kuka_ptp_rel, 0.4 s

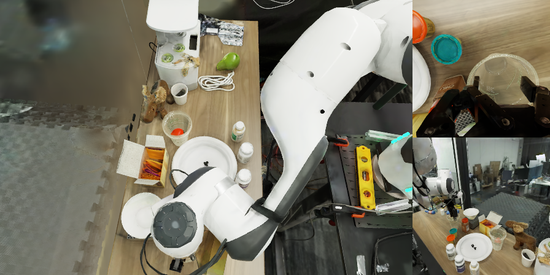R joints -11 55 39 -93 -46 131 58, 630 256 93, 0 -1 -100, 21 98 0, 60. Camera 571 318 854, 3 -45 -89, -100 -7 0

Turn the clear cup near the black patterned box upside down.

PTP_REL {A1 -1.27, A2 -1.82, A3 1.64, A4 -0.81, A5 0.83, A6 -1.54, A7 -2.21}
GRIP(60.6)
